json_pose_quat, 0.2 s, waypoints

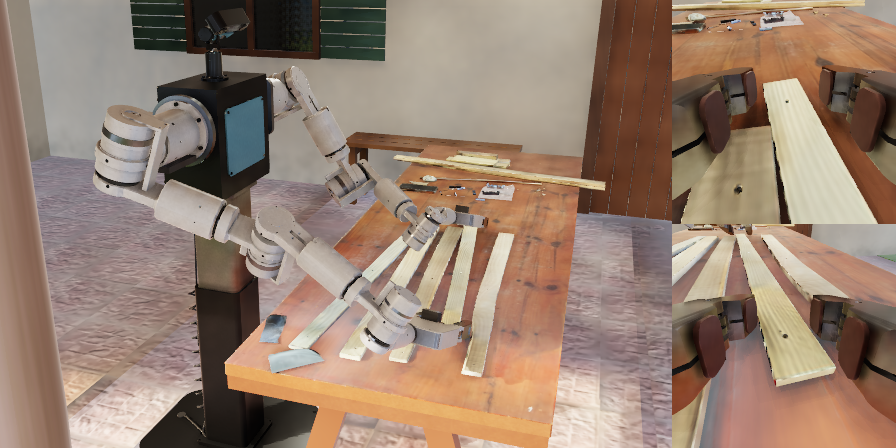R 659 -33 20, 18 92 -34, 98 -20 -3, 68. L 574 743 25, 10 93 -34, 99 -12 -4, 79. Camera 945 -1676 888, -32 88 -34, 94 34 0
{"right": {"position": [0.659, -0.033, 0.020], "rotation": [0.373, -0.641, -0.509, -0.438], "gripper": 0.068}, "left": {"position": [0.574, 0.743, 0.025], "rotation": [0.392, -0.619, -0.537, -0.418], "gripper": 0.079}}

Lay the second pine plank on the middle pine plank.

{"right": {"rotation": [0.374, -0.640, -0.508, -0.439]}, "left": {"position": [0.573, 0.743, 0.023], "gripper": 0.081}}
